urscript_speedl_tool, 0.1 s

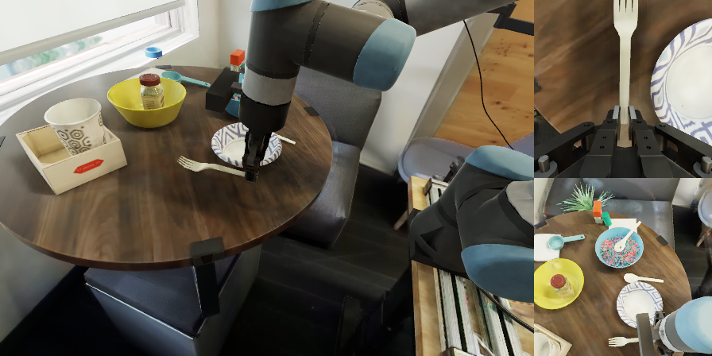R 6 338 397, -8 100 2, 17 0 98, 8. Camera 393, 6 66 75, 100 -10 0

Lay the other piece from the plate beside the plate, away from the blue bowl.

speedl(in_tool([-0.011, -0.007, 0.053, -0.05, 0.04, 0.56]), a=5)
rq_move(255)
